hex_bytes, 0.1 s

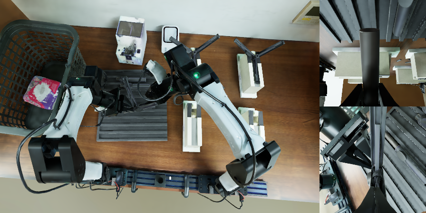R -36 637 245, -69 72 0, 52 49 69, 0. L -112 745 226, 70 71 -5, 5 1 100, 15. Camera 897, 1 95 30, 100 -1 0

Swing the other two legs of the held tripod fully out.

800800800800800800FFF800800800800800800FFF
